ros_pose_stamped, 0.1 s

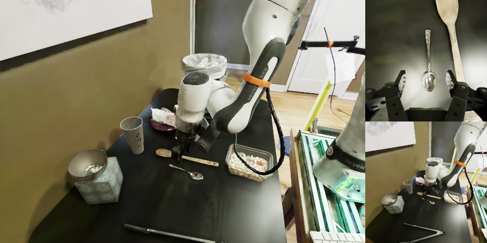R 541 115 109, 16 -3 -99, -16 -99 0, 68. Camera 341 560 637, 32 -74 -59, -93 -38 -3
pose: {position: {x: 0.5406, y: 0.1153, z: 0.1090}, orientation: {x: 0.993, y: -0.082, z: 0.081, w: 0.008}}
gripper: {position: 0.0684}

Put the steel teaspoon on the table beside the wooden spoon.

pose: {position: {x: 0.5272, y: 0.1104, z: 0.1535}, orientation: {x: 0.994, y: -0.077, z: 0.078, w: 0.005}}
gripper: {position: 0.0890}
